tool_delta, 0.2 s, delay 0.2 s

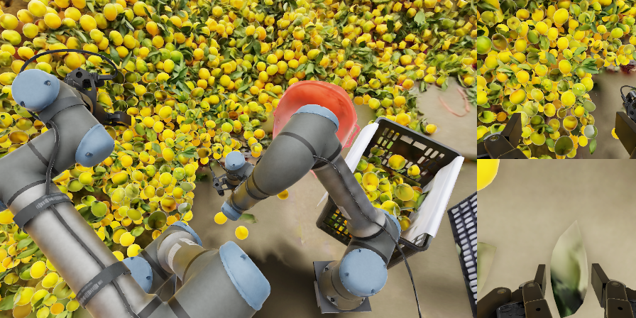R -13 1218 587, 0 100 -1, -39 1 92, 46. L -363 631 525, 1 88 47, 100 -2 3, 87. Camera 1239, 0 84 55, 100 0 0

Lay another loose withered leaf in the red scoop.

R500500502500500500494
